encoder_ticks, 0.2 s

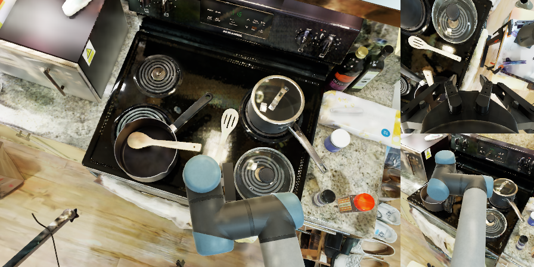R joints -153 -96 99 -93 -90 96, 337 322 264, 1 0 -100, -94 -35 0, 61. Camera 213 288 1211, 29 9 -95, 30 -96 0
307,953,3170,994,1022,3146,61

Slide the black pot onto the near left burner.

438,1092,3057,971,1022,3383,53
